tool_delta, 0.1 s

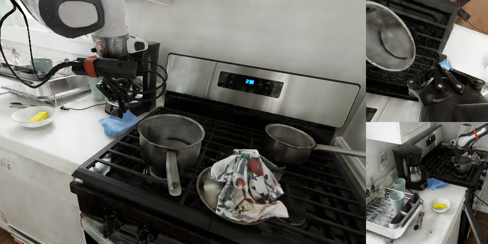R -160 254 549, 7 98 16, -100 6 8, 6. Camera 408, 5 46 89, 99 -11 0

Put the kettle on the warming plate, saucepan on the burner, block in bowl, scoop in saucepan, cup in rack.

R515463489497499497494
